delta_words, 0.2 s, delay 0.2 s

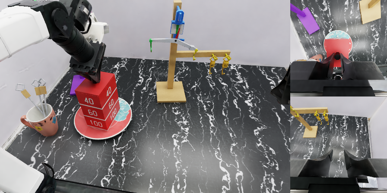R 374 341 385, 2 37 93, 100 0 -2, 42. L -165 347 470, 17 83 53, 95 0 -30, 21. Camera 552, -1 68 73, 100 2 0

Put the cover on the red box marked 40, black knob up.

R right 0 close 1 L right 1 away 1 tipnear 1 open 30
